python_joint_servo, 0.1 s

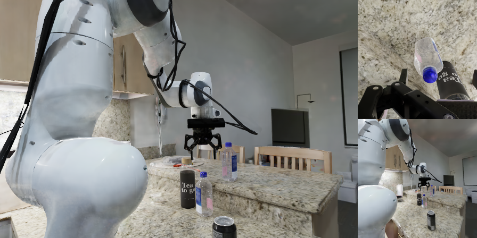R joints 13 3 5 -118 4 129 -25, 565 189 128, 11 9 -99, -67 74 -1, 87. Camera -112 -338 274, 72 70 3, 70 -72 -3
arm.servo_j([0.226, 0.052, 0.079, -2.055, 0.064, 2.249, -0.442])
arm.gripper.move(0.087)

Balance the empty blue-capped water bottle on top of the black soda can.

arm.servo_j([0.234, 0.143, 0.087, -1.940, 0.050, 2.196, -0.463])
arm.gripper.move(0.088)
